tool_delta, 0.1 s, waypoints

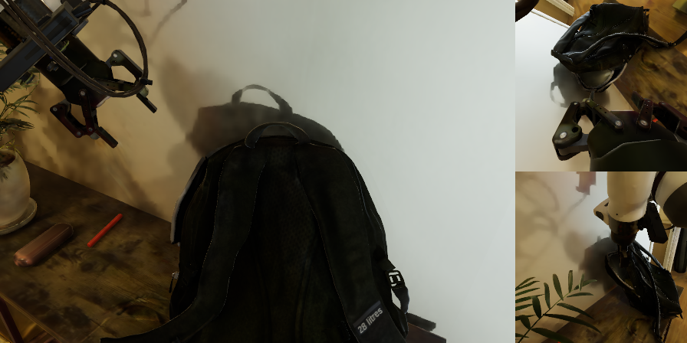R -196 207 521, 63 78 4, -75 62 -21, 85. Camera 546, 2 48 88, 100 -3 0

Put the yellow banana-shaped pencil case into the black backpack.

R509498498500500501499
